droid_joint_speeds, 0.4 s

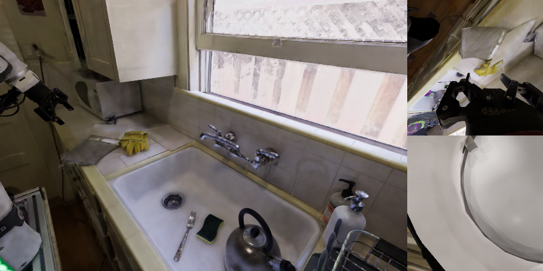R joints -10 -46 85 -147 31 147 91, 421 -237 229, 0 -48 -87, 76 -57 31, 82. Camera -533 -173 559, 67 -58 -47, -64 -76 2

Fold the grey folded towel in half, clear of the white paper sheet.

[-0.03, -0.15, 0.60, -0.08, 0.26, 0.25, 0.59, 0.00]
